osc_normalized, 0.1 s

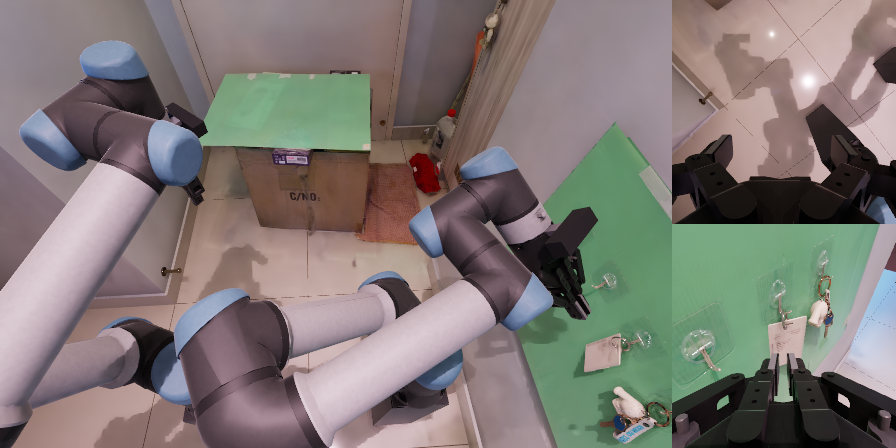R 25 -457 303, -65 -54 -54, -64 77 0, 9. L 327 257 298, 1 2 -100, -66 -75 -2, 85. Camera -161 -45 847, 57 -3 -82, -6 -100 -1

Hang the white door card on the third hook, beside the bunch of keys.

[0.093, 0.055, 0.004, 0.004, -0.005, -0.001, -0.15, 0.000, 0.000, 0.000, 0.000, 0.000, 0.000, -1.00]
